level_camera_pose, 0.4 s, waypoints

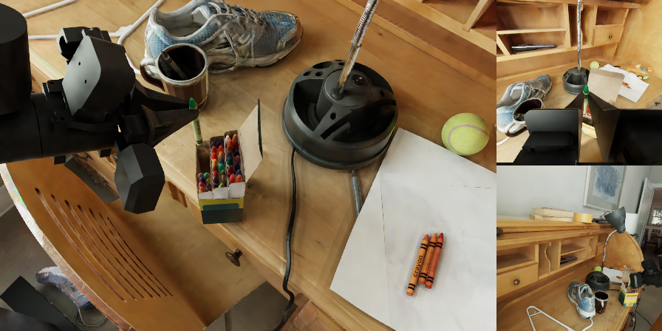R -61 365 256, 85 37 39, 41 1 -91, 5. Camera 550, 1 89 46, 100 -1 0
R485591314585537539541501409005

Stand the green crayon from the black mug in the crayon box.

R485593314584537539541501409000
